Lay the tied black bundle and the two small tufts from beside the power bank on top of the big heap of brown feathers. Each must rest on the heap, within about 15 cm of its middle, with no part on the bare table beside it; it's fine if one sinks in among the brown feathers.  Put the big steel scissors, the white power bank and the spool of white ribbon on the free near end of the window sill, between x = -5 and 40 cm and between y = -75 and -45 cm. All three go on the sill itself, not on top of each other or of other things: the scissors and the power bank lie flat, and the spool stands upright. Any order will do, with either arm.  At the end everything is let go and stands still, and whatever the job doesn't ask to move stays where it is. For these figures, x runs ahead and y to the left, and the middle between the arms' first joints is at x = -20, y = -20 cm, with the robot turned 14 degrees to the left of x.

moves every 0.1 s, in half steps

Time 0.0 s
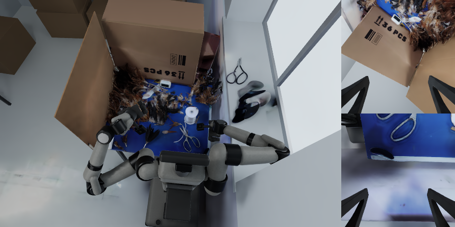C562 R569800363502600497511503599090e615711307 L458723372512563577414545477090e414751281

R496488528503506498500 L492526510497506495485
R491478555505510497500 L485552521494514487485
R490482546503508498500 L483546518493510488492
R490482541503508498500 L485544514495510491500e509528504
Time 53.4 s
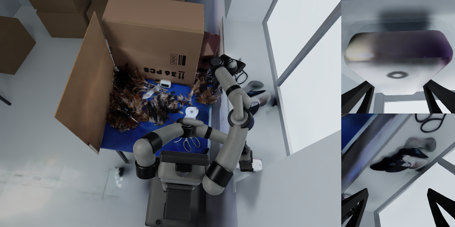C562 R589722417538592509567465565090e568674329 L617792316548587496512498599071e518729346

L508512490
L507508493497500499520
L503504493497500499520
L501504495499500498518
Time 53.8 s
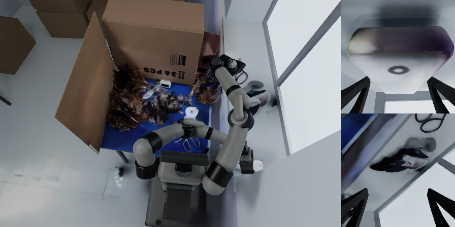C562 R589722417538592509567465565090e568674329 L618792315549587495512499599088e519729345

L499508498
L497508499
L496508498
L497506499
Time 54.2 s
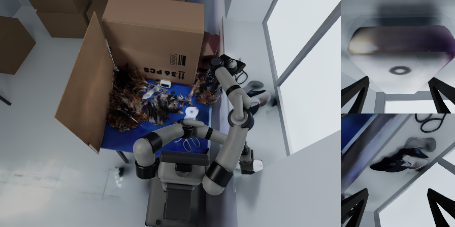C562 R589722417538592509567465565090e568674329 L618793314550587495512499599090e519729345

hold
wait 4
L494468501
L485436502499502503500
L459418509499500503500
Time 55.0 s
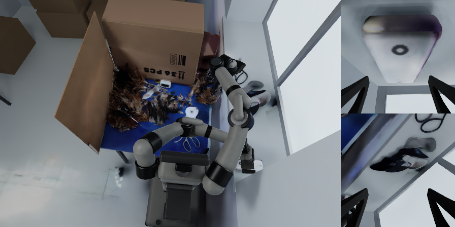C562 R589722417538592509567465565090e568674329 L616784314550586494513500599090e516729348

L429426515500498504500
L420474535496486512460
L429514553494476518460
L446524542495480515469
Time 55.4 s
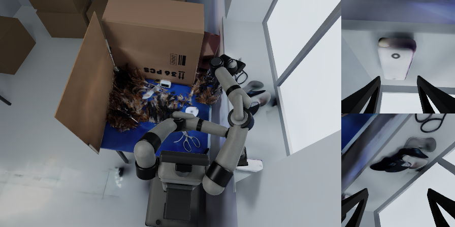C562 R589722417538592509567465565090e568674329 L602779319544590495503504600049e507729354

L458524535491478512490
L459532537486472516500
L471524529491480512500
L469530533493480511500
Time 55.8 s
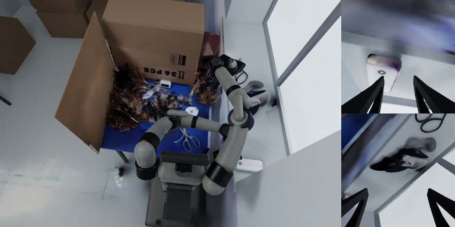C562 R589722417538592509567465565090e568674329 L595784325537593495487511599044e500730357

L461536536488474515500
L467528530491480512500
L468530531490478511500
L463534532484472512500
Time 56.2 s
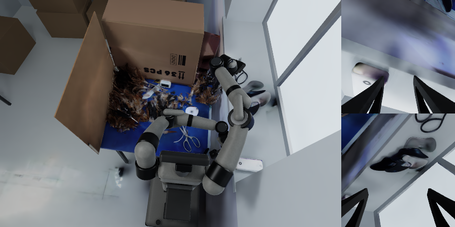C562 R589722417538592509567465565090e568674329 L589789330531595492471517594044e494731359

L452544544481468514500
L448546546481466514500
L451544542482466513500
L452542541482466513500e449532501
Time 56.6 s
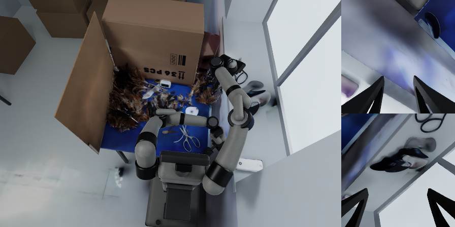C562 R589722417538592509567465565090e568674329 L579798338525596487448525582044e485735360

L454542540481464511500e450536498
L457538538482462509500
L458534539485464509500
L458532539484466512500
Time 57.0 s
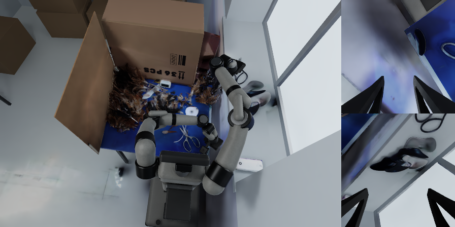C562 R589722417538592509567465565090e568674329 L571806345522596481428529563044e475740360

L458534539484464512500
L459536544484462512500
L454538544484464512500
L457538545484464512500e465526489
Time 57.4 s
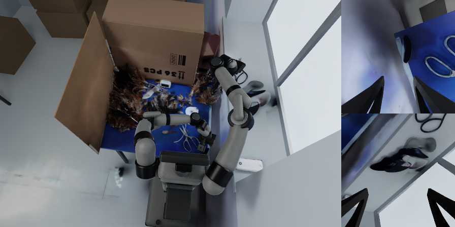C562 R589722417538592509567465565090e568674329 L563813352520595476413529541044e468743358

L458536542485464514500e467528488
L456538539482464513500
L456538539482464513500
L456536543482464513500
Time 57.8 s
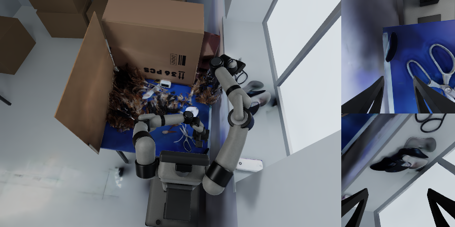C562 R589722417538592509567465565090e568674329 L554821360518594470404524515044e463747356

L457534541481466514500
L457536541481466514500
L458536542480466513500
L458536539478466511500e488526488
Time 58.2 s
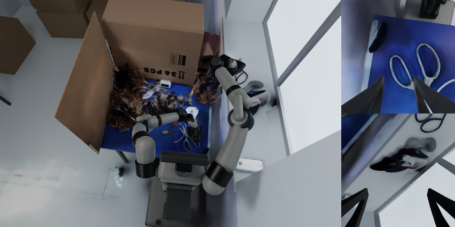C562 R589722417538592509567465565090e568674329 L546828367518590462402515489044e460750355

L456536539478466511500e490530487
L459536532477468509500
L472524519483480506500
L479516520486484504500
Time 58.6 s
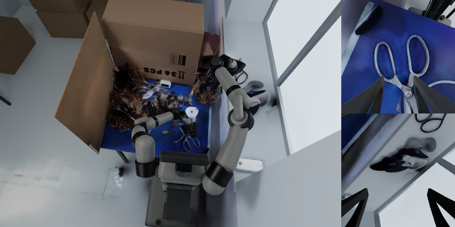C562 R589722417538592509567465565090e568674329 L539834373521586454405507470044e459754353

L480514521488484503500
L482516520487484501500
L485512514488488500500
L494506509493492500500
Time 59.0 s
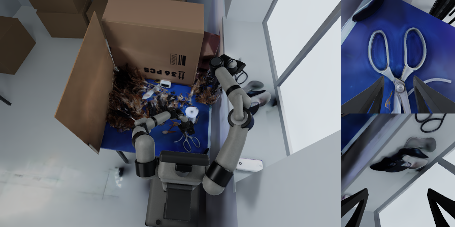C562 R589722417538592509567465565090e568674329 L535838376523583450408502460044e460755353

L497502507495494499500
L496502509495494499500
L491504512493494500500
L492506510492494498500
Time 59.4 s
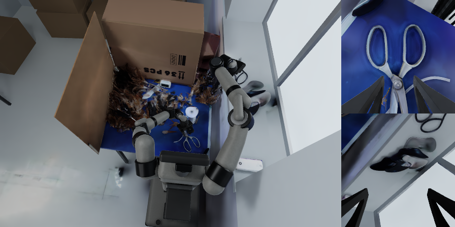C562 R589722417538592509567465565090e568674329 L533839378525582448410500457044e460756353

L495504508493492497500
L496502505495494499500
L499500505
L499498505
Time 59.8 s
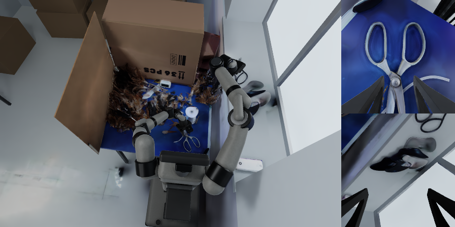C562 R589722417538592509567465565090e568674329 L532840379527580447411499454044e461757353

L504496502
L504496502
L502496503
hold
hold
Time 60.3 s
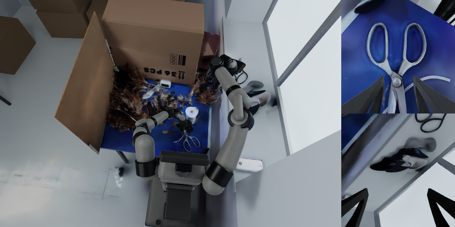C562 R589722417538592509567465565090e568674329 L532840379527580447411500454044e461757353

hold
hold
L501518502
L502538503
L503542501
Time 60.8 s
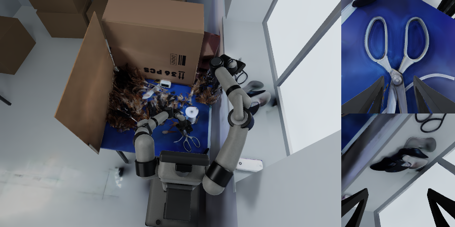C562 R589722417538592509567465565090e568674329 L532844380527580446411499454044e465758353

L507532496
L510518501
L507514503
L503508501503500501460
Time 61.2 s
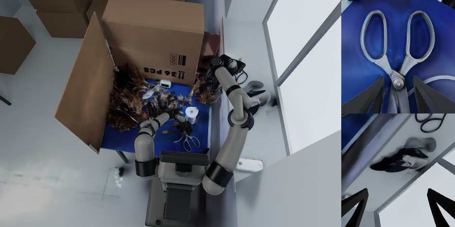C562 R589722417538592509567465565090e568674329 L533848380527579446411499454036e469760353

L502504499503500501460
L501502502502500499472
L501502502502500499481
L498502501501500502481
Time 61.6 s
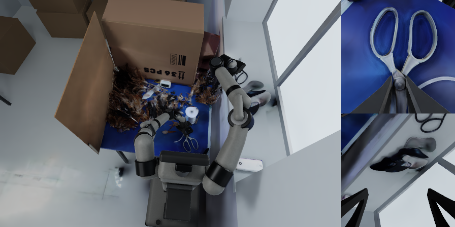C562 R589722417538592509567465565090e568674329 L533848380528580446411500454020e469760353

L498502501501500502481
L499494503
L498488501
L500474500
L502462503
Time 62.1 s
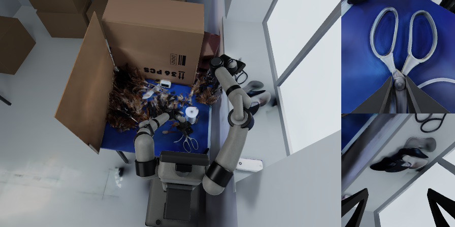C562 R589722417538592509567465565090e568674329 L533845379527580446411499454020e466759353

L502432508
L500412504
L499418505
L494436509
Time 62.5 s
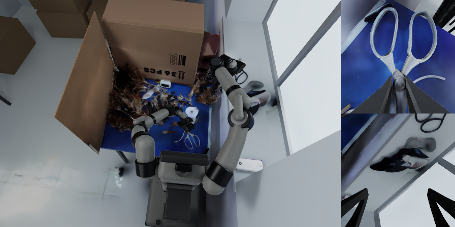C562 R589722417538592509567465565090e568674329 L534830380528580447411500454020e458753354

L494468501
L498490497
L500498496
L501496495
L502496496
L502496496
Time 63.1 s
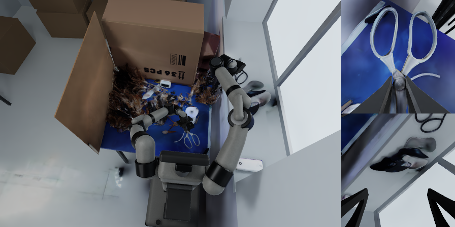C562 R589722417538592509567465565090e568674329 L533828380527580447411500454020e456751354

L503496498
L502496499
hold
hold
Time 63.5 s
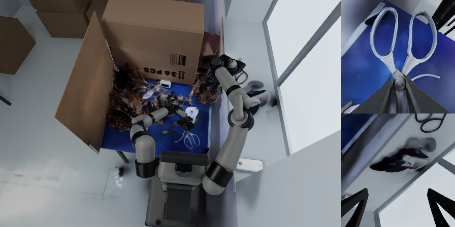C562 R589722417538592509567465565090e568674329 L533828380528580447411500454020e456751354

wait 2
L520476490500490500490
L538452481500480500490
L556426477502472496490
L562416479503466498490
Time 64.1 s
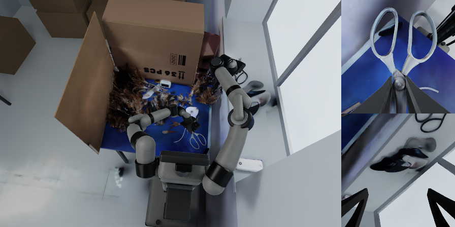C562 R589722417538592509567465565090e568674329 L542817375535580451420499440020e452747354

L564414478503464498490
L563416476502464499490
L568420473502466499490e504498502
L574422471503466498490e520510506
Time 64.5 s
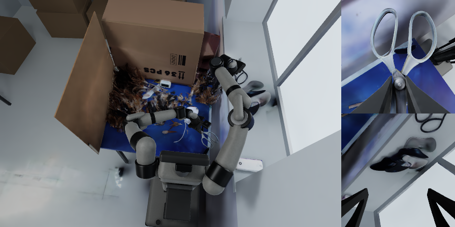C562 R589722417538592509567465565090e568674329 L555801369546581463439498421020e451743355

L584430469502466496490
L594430466502470496490
L587442470502476496490
L579454473501480495490
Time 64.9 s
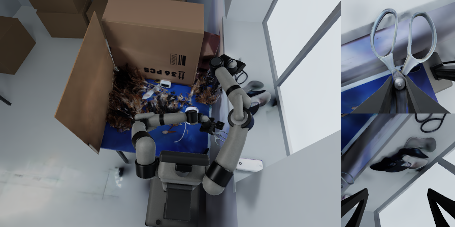C562 R589722417538592509567465565090e568674329 L571790362552581473456499410020e461746357

L572464479502480496490
L548474487502488496490
L551480488501490495490
L562486490501484497490
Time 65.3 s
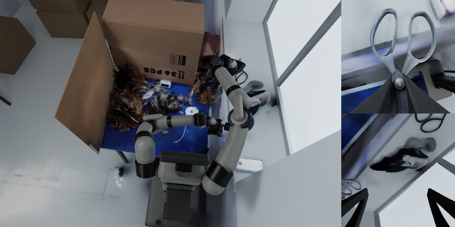C562 R589722417538592509567465565090e568674329 L581786359555581479466500406020e472749357

L575484480501484497490
L555482483501492495490
L553490484502494496490
L561502488502488499490
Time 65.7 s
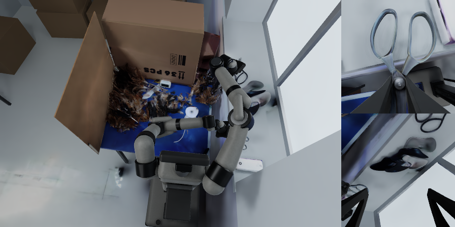C562 R589722417538592509567465565090e568674329 L592785355557581483473499404020e484753355

L575500480502486499490
L554490485501492495490
L554490488502492496490
L562502490502488499490
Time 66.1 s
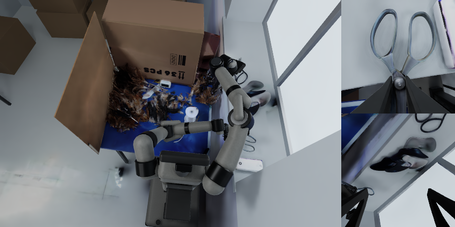C562 R589722417538592509567465565090e568674329 L603785351557581487479499402020e496755351

L577498481501488497490
L553488484501494495490
L552492489502492496490
L557504493503490498490
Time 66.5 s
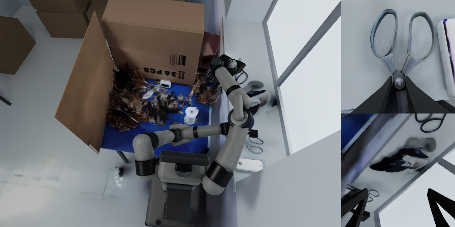C562 R589722417538592509567465565090e568674329 L613787348558581490485499401020e507755346

L559504485502490499490e551482476
L546490491501494495490e533480489
L534498494501498495490
L526514500
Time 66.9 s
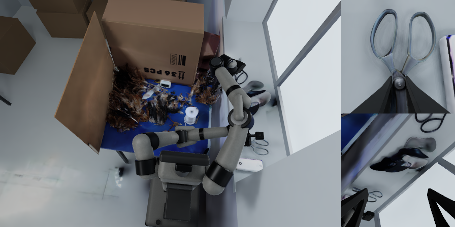C562 R589722417538592509567465565090e568674329 L621788345559580492487499401020e513753343

L521522499
L516508504503496498490
L516500504502496496490
L515502505
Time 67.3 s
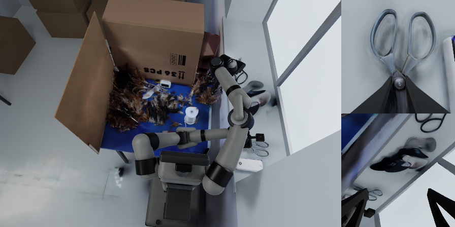C562 R589722417538592509567465565090e568674329 L623791344559581492488498401020e515753341

L513508506
L510512505
L512508504e504490502
L510508505e502490503
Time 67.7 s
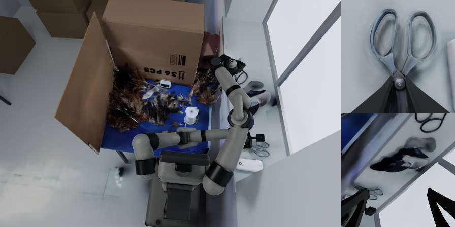C562 R589722417538592509567465565090e568674329 L624794344559580492489498401020e515753341

L504506507504500500526
L501504506504500500526
L501504506502498499522
L501504506
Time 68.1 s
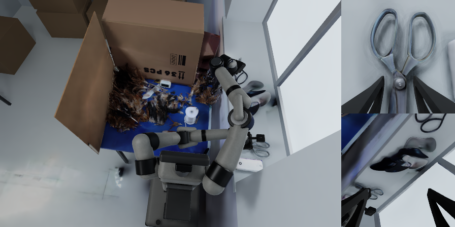C562 R589722417538592509567465565090e568674329 L625794344559580492488499401044e515752341

L501502506
L501502506
L502502503
L502502503
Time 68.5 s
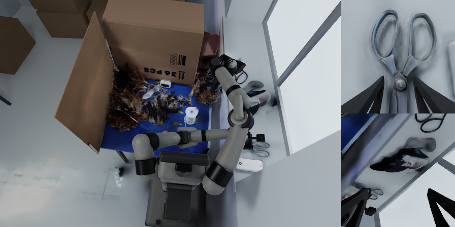C562 R589722417538592509567465565090e568674329 L625794345560580493489500401044e515752341

L499504503
hold
hold
L494470501
L488440503
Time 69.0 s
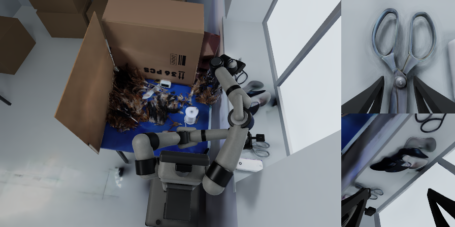C562 R589722417538592509567465565090e568674329 L624791345560580493489500401044e514752342

L464420506
L440416506
L428464521502494499540
L427508533501486495540e434546515
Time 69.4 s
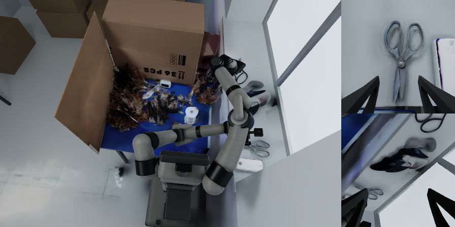C562 R589722417538592509567465565090e568674329 L614777347563577496491502400068e508755345

L429528529497486495532
L436536534498484492513
L445538536500480488505
L446540535499480487500
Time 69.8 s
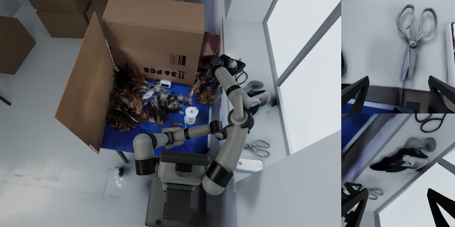C562 R589722417538592509567465565090e568674329 L602783353569572503503501400090e494766344

L443546537498480489500
L443542537500480488500
L446540535502480487500
L443544537502480487500
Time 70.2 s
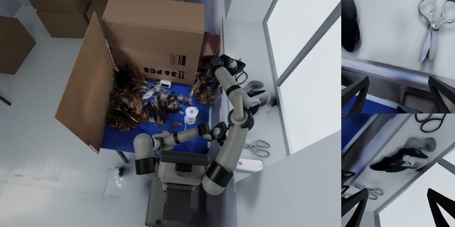C562 R589722417538592509567465565090e568674329 L592791361575565513517500401090e480775339

L442542535502480487500
L443542537503480489500
L444540534503480489500
L442538535504478491500e447532444
